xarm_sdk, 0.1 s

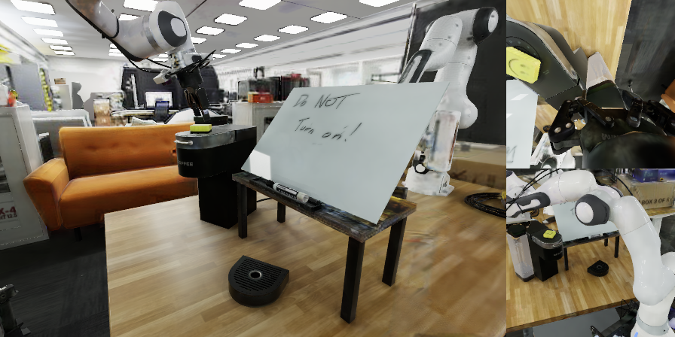R 765 207 331, 25 -10 -96, 36 93 0, 84. Camera 195 -475 405, 75 60 -28, 63 -78 0
arm.set_servo_cartesian([765.1, 207.3, 331.1, -179.9, 15.3, 158.8])
arm.set_gripper_position(813)

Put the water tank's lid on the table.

arm.set_servo_cartesian([759.3, 209.0, 339.9, -180.0, 15.0, 158.7])
arm.set_gripper_position(591)
